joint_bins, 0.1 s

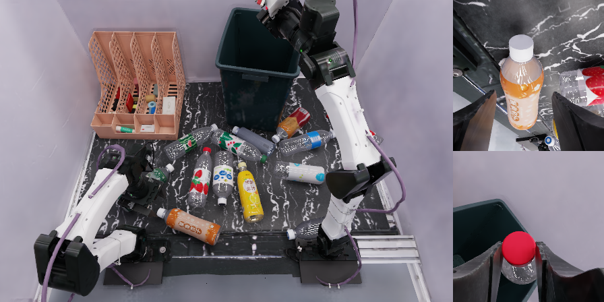R joints 22 105 133 -26 -7 -38, 485 -105 537, 88 48 4, 34 -69 64, 31. L joints -13 61 46 -76 0 -81, 122 242 107, -1 0 -100, 93 -36 -1, 58. Camera -179 4 954, 51 1 -86, 0 -100 -2

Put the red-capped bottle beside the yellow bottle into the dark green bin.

128 133 131 125 131 135 0 128 128 128 128 128 128 167
